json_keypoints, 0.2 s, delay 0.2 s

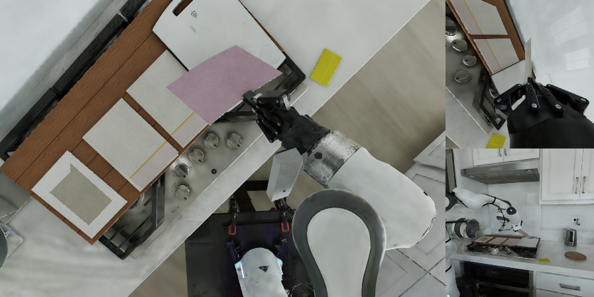R 637 78 246, 56 60 -57, 68 6 73, 2. Camera 620 157 759, -16 -4 -99, -5 -100 4
{"arm": {"points": [570.0, 5.8, 314.6, 629.5, 77.2, 238.0, 644.5, 78.5, 253.9]}}

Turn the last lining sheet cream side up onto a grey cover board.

{"arm": {"points": [561.5, 60.6, 374.9, 597.5, 126.8, 281.0, 615.6, 126.0, 289.5]}}
